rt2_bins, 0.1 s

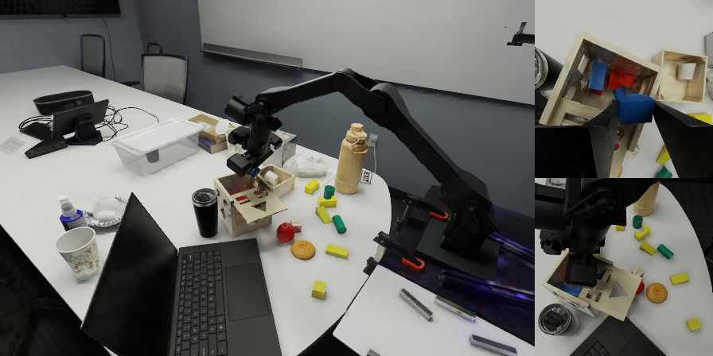R 552 53 186, 34 -14 -93, 1 -99 15, 33. Camera 58 607 618, 52 -67 -53, -78 -63 2

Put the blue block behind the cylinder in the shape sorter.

0 134 131 110 130 127 121 177
